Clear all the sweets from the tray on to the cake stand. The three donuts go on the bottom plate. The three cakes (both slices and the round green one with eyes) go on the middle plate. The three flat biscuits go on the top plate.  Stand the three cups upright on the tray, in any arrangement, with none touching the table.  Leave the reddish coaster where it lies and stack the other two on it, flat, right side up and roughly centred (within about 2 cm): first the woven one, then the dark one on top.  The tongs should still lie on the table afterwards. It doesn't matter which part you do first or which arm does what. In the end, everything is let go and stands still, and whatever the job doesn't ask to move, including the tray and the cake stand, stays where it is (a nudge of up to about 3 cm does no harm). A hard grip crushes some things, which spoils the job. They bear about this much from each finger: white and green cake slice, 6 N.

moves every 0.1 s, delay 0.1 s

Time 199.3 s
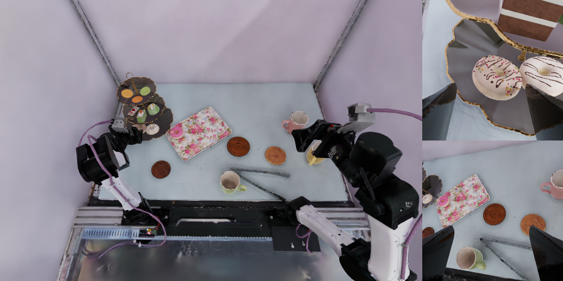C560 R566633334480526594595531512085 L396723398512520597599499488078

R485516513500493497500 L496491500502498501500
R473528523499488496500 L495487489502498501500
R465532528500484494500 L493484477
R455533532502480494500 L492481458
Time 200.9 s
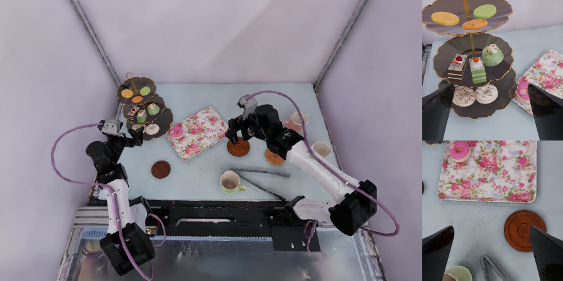C560 R515683370439548562576513564085 L416674372519498598598502481083

R432508532510475503500 L496452478496485482500
R430504532511475505500 L493452476496484482500
R430505531511475505500 L493451475497484483500
R431510529511476505500 L493451474498485483500
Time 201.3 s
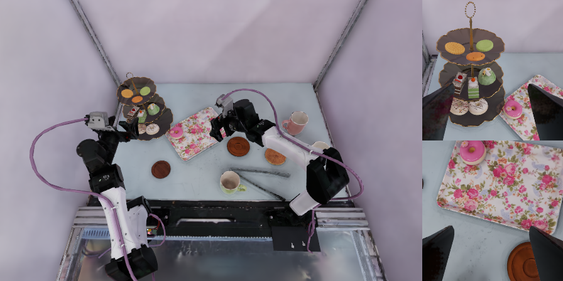C560 R497695381429550549562511578085 L417652365509491599599492490083

R432514527511476505500 L492452474499485484500
R434519524510476505500 L493452475499486484500
R435522522510477506500 L494453475499486485500
R438524519509478506500 L494453476500487485500
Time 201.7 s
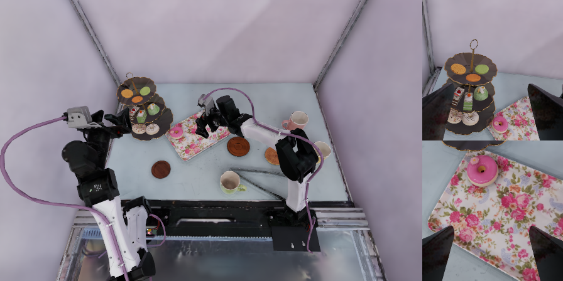C560 R479707391420548537545508589085 L419629355499482598598482498083

R441527516509479506500 L493454477500488485500
R448524510508482506500 L490460481499488486500
R455520507508484506500 L489465484498489487500
R465512501507488505500 L489476489497491489500
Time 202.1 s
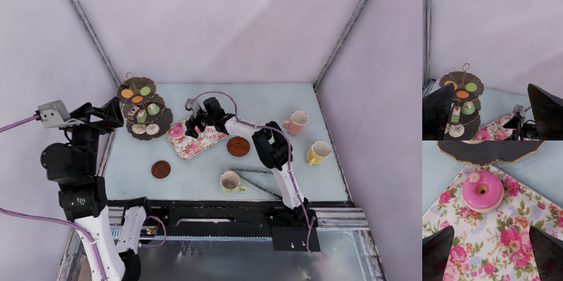C560 R465721397414545526531506595085 L422608345493473596596472499083

R471504500506490505500 L487485493495491491500
R480494498505493505500 L486499499494491493500
R484488498504494505500 L488507503493492495500
R488487497504495504500 L490514507493494497500
